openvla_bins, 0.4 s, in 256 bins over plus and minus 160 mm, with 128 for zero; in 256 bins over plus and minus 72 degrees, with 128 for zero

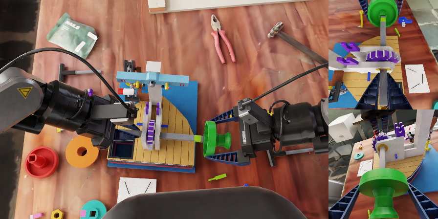R 117 75 659, -87 22 43, 8 -82 57, 90. L -74 57 656, 71 32 63, -8 93 -37, 14. Camera 775, 0 -37 -93

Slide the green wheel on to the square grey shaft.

123 127 128 128 128 128 188 128 128 128 128 128 128 0
